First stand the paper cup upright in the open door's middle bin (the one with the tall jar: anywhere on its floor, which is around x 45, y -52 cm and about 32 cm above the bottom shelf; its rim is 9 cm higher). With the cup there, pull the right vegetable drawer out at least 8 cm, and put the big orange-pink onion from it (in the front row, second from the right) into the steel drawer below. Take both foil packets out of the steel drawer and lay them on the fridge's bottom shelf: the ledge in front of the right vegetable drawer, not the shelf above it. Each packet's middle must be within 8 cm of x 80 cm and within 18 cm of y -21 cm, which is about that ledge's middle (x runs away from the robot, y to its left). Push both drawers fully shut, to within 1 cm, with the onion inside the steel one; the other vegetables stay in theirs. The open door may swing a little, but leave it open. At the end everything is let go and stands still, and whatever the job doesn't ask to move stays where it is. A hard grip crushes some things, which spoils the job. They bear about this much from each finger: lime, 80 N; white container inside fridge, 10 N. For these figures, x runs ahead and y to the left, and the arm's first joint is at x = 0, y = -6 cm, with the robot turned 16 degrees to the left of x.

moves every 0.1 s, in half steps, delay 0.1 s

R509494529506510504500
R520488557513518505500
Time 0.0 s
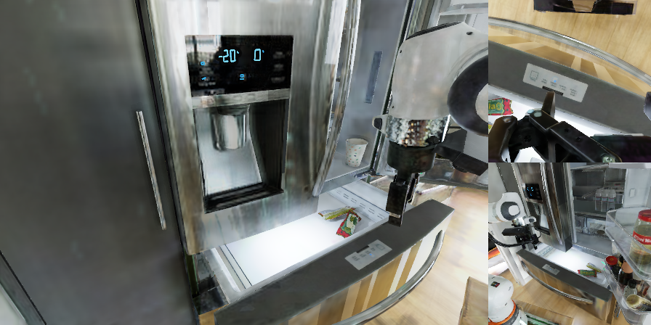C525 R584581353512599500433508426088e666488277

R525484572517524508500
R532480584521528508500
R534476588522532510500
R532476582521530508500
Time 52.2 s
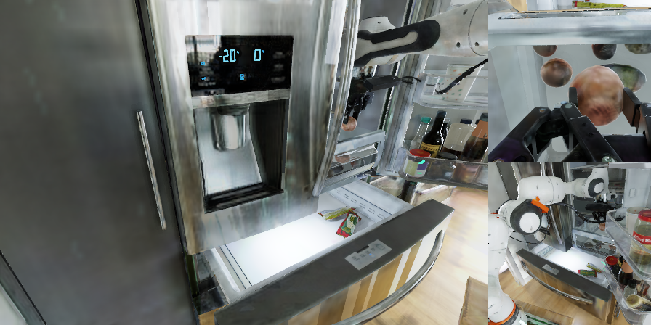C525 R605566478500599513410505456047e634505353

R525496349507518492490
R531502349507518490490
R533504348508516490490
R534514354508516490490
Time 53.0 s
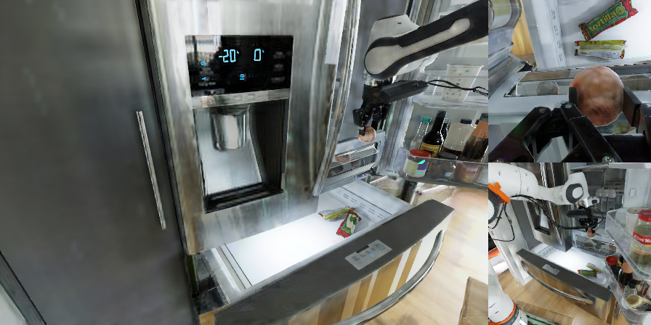C525 R611569450511598517407516466047e638487325

R527560426507514492490
R525570440506512493490
R523576450505512491490
R523582459505512491490
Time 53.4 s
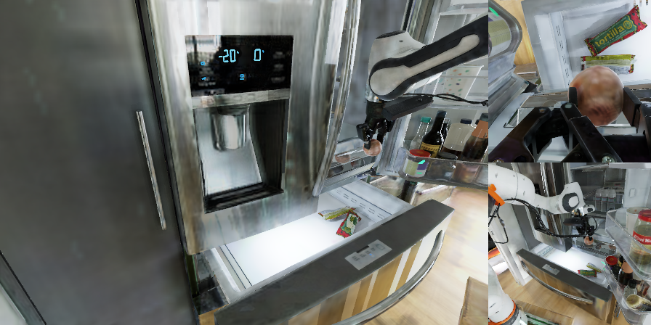C525 R614579443517597517407521470047e639486321

R515560466504510494490
R513564472504510494490
R513570476504510494490
R516582477504510494490
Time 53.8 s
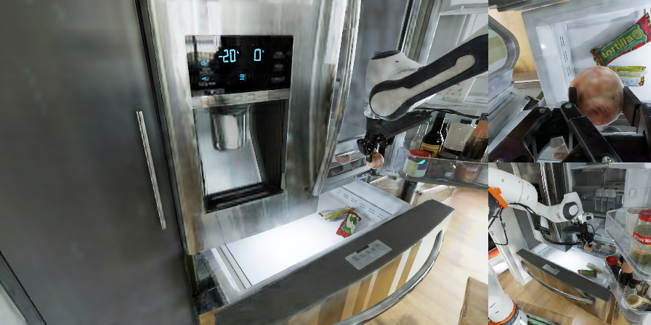C525 R617590441522596517407526473047e638487323

R512568479502510495490
R512572479502510495490
R513574481504510494490
R516582482503510492490
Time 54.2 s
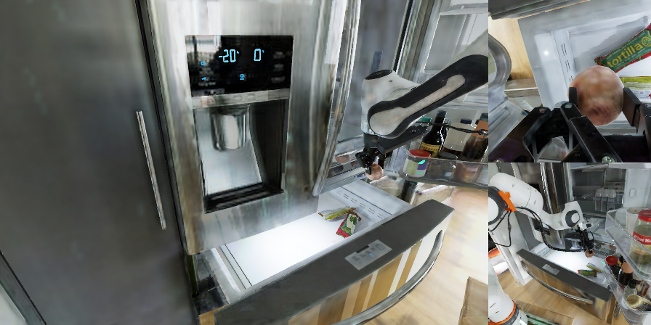C525 R619602441526595516408529475047e637489329

R512566479504510494490
R513568481502510495490
R513570481504510494490
R516580482504510494490
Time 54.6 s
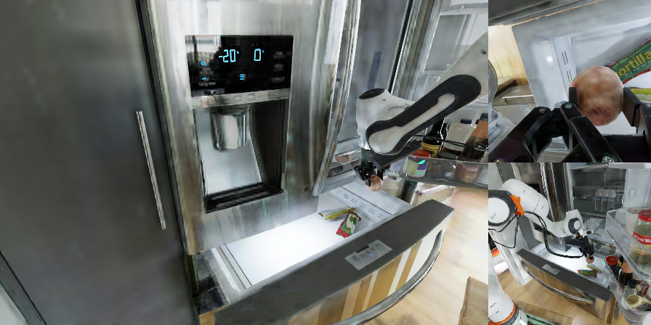C525 R621614441530594515409533477047e636492335

R513564481505508496490
R514568483503508497490
R516570488503510497490
R520576491503510497490
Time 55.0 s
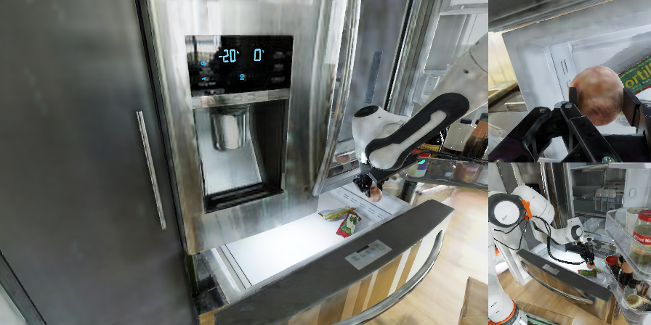C525 R624626441534593514409536478047e634496341

R514558491503508497490
R516560501504508498490
R519562507504508498490
R524570513504506498490
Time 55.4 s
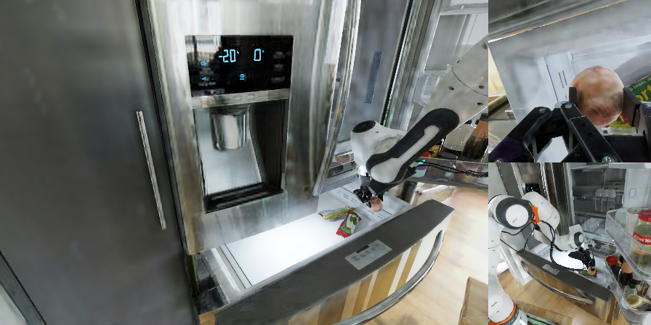C525 R627637441536592513410538480047e632501348

R519554509504506500490
R519558513504506500490
R520556515504506500490
R521554517505506502490
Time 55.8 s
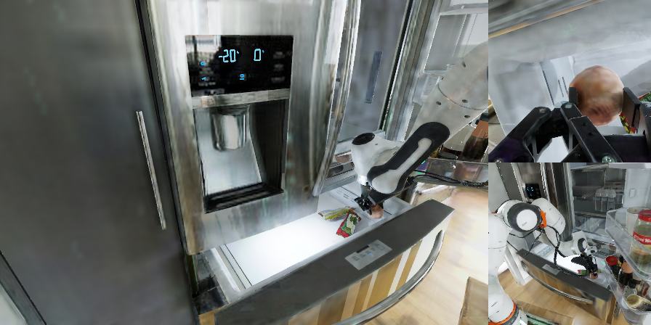C525 R631648444537592513410539480047e631507354

R518550516505506502490
R511534510505506502490
R506526504503506503490
R500520500503506503490
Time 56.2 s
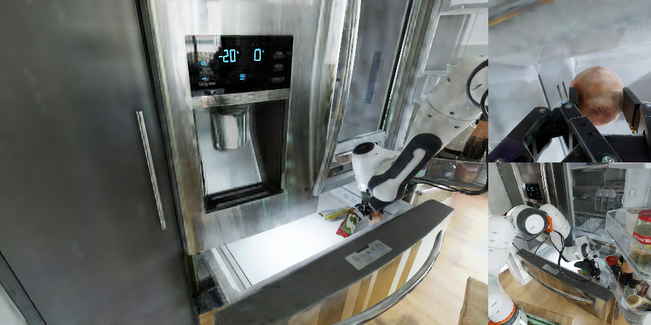C525 R634656446538592513410540480047e630512360

R499516498503506503490
R498514496505506502490
R500510496505506502490
R499510494505506502490
